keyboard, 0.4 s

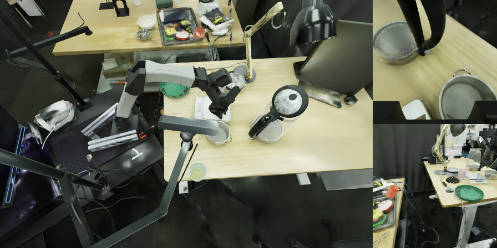R 171 732 428, 58 69 -43, -61 2 -79, 31. Camera 831, 0 89 46, 100 0 0

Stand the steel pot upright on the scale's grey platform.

> x1
